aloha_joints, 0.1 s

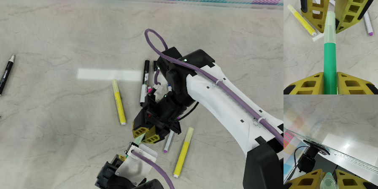R joints 30 132 107 -77 -52 36, 288 11 93, -50 62 -60, -36 -79 -50, 14. L joints -66 89 54 -32 -34 -28, 221 39 102, 63 -7 -77, -41 -87 -26, 14. Camera 149 3 755, 35 1 -94, 4 -100 0
[-1.151, 1.548, 0.945, -0.567, -0.590, -0.492, 0.15, 0.530, 2.310, 1.869, -1.336, -0.899, 0.631, 0.15]

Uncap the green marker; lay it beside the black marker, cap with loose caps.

[-1.174, 1.551, 0.972, -0.720, -0.573, -0.520, 0.00, 0.485, 2.299, 1.879, -1.326, -0.871, 0.613, 0.00]
